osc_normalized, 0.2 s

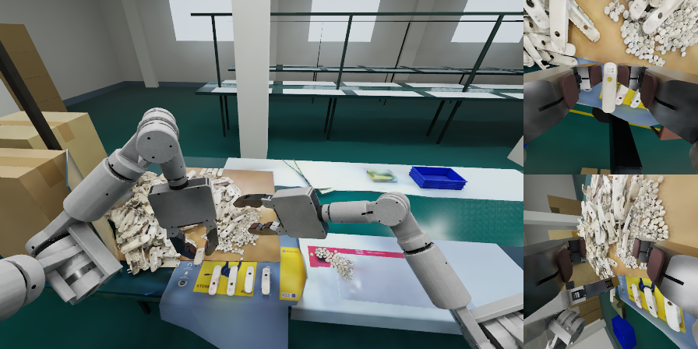R 609 56 120, 43 77 -46, -24 -40 -89, 101. L 506 199 53, 2 -3 -100, 19 -98 4, 26. Base. Camera 57 -1 662, 83 0 -55, 0 -100 0

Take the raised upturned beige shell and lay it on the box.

[0.000, 0.000, 0.000, 0.000, 0.000, 0.000, -1.00, -0.176, -0.024, -0.059, 0.037, -0.042, -0.345, 0.51, 0.000, 0.000, 0.000]
